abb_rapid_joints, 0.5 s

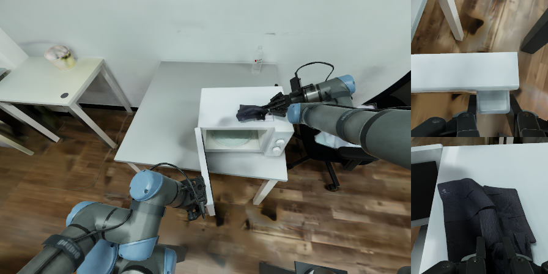R joints -81 -126 -96 -36 150 -76, 649 -133 295, -2 87 -50, 100 2 0, 17. L joints -92 -55 -158 -49 69 67, 210 95 228, 12 -36 -92, -95 -31 0, 28. Camera 68 3 919, 53 15 -83, 16 -98 -8
T_ROB_R: MoveAbsJ [-81.0,-126.2,-95.6,-35.5,149.5,-76.4], vmax, fine, tool0;
T_ROB_R: g_MoveTo 16.6;
T_ROB_L: MoveAbsJ [-92.3,-55.3,-157.8,-48.8,69.2,67.4], vmax, fine, tool0;
T_ROB_L: g_MoveTo 28.1;

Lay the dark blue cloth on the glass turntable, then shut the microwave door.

T_ROB_R: MoveAbsJ [-81.0,-126.2,-95.7,-35.4,149.5,-76.4], vmax, fine, tool0;
T_ROB_R: g_MoveTo 0.0;
T_ROB_L: g_MoveTo 0.0;
